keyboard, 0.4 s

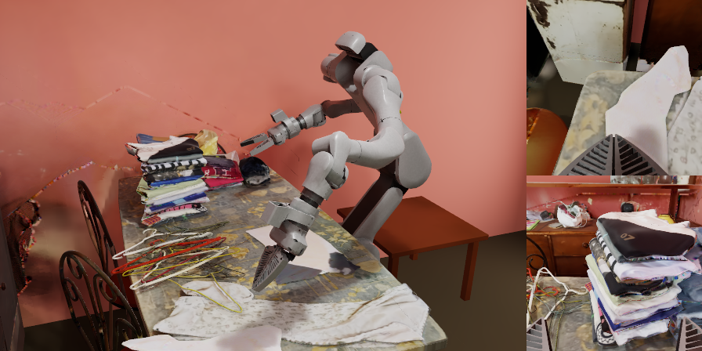R -67 629 2049, -88 36 -31, -34 -1 94, 119. L -13 687 1090, -52 80 -30, -51 0 86, 0. Camera 888, 0 34 94, 100 0 0

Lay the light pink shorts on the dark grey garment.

R> x1 L> a2 f22 w13 e4 l2 z24
